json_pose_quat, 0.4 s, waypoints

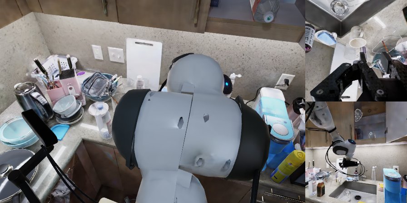R 573 98 317, 42 51 -75, -76 65 2, 31. Camera -107 -10 977, 67 23 -70, 33 -95 0
{"arm": {"position": [0.573, 0.098, 0.317], "rotation": [0.315, -0.390, 0.852, 0.154], "gripper": 0.031}}

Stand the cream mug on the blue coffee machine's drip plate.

{"arm": {"position": [0.659, 0.220, 0.229], "rotation": [0.408, -0.461, 0.757, 0.218], "gripper": 0.032}}
